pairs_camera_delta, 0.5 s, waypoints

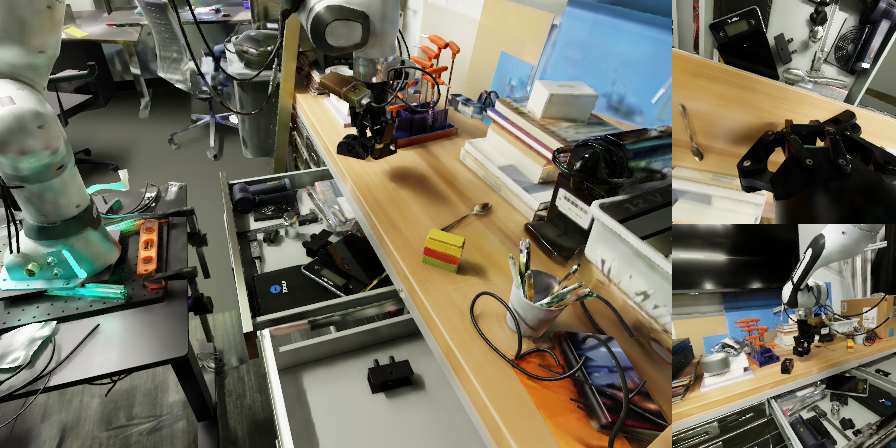R 78 -182 936, 0 77 63, -56 -53 64, 46. Camera 859, 0 -78 -63

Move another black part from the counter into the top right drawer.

position x=-45 y=+114 z=-168 rotation rx=-0.4 ry=+5.4 rz=+4.5 grip=-41
